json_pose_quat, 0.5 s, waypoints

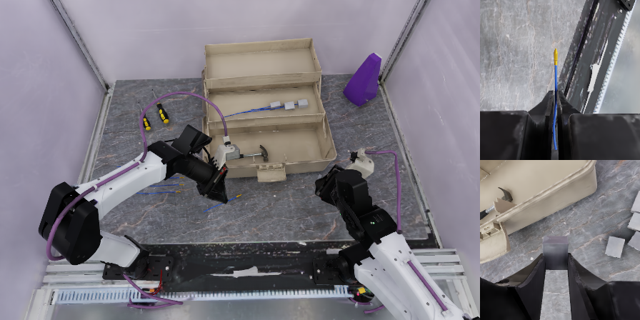R 226 -232 139, 84 6 -54, -20 -89 -42, 24. L 175 51 139, -11 -74 -66, -77 -36 53, 2. Camera -166 -18 943, 50 3 -86, 2 -100 -2
{"right": {"position": [0.226, -0.232, 0.139], "rotation": [0.140, -0.857, 0.192, -0.458], "gripper": 0.024}, "left": {"position": [0.175, 0.051, 0.139], "rotation": [0.390, 0.815, -0.410, 0.126], "gripper": 0.002}}

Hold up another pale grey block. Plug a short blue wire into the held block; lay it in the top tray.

{"right": {"position": [0.232, -0.168, 0.163], "rotation": [0.214, -0.799, 0.398, -0.395], "gripper": 0.000}, "left": {"position": [0.180, -0.031, 0.175], "rotation": [0.452, 0.835, -0.301, 0.084], "gripper": 0.000}}
